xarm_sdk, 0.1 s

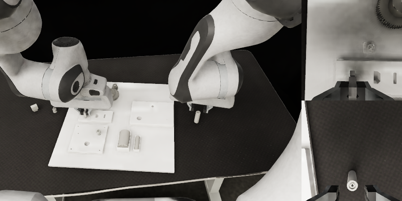R 451 -203 71, 0 0 -100, -26 -97 0, 33. L 489 182 40, -1 0 -100, -12 -99 0, 9. Camera -122 3 726, 69 -5 -73, -7 -100 0
right.set_servo_cartesian([450.8, -203.0, 70.7, -179.9, -0.1, -14.9])
right.set_gripper_position(354)
left.set_servo_cartesian([488.8, 182.0, 39.7, 179.7, 0.6, -7.1])
left.set_gripper_position(97)

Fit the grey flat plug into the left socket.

right.set_gripper_position(381)
left.set_servo_cartesian([493.7, 181.4, 38.4, 179.8, 0.0, -7.2])
left.set_gripper_position(0)
